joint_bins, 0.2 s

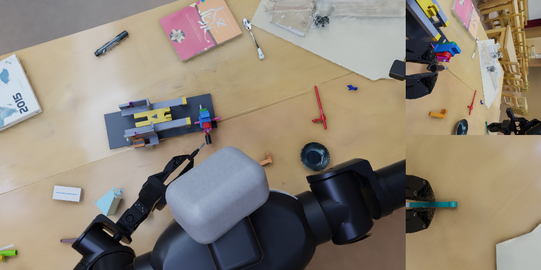R joints -6 -87 50 -69 -22 25 48, 142 -745 19, -22 -16 -96, 66 -75 -3, 8. L joints 32 59 -26 -140 19 10 -6, 232 16 161, 44 -82 -37, -88 -47 -2, 11. Camera 96 24 1403, 15 -6 -99, -35 -94 0

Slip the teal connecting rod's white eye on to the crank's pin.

119 121 124 113 133 133 140 0 128 128 128 128 128 128 128 0
